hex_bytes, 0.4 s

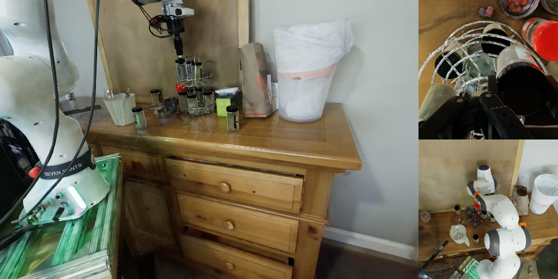R -138 88 1018, 0 100 1, -15 -1 99, 45. Camera 325, -4 44 90, 100 10 0

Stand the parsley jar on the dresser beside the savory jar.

9846247727EC810681A85
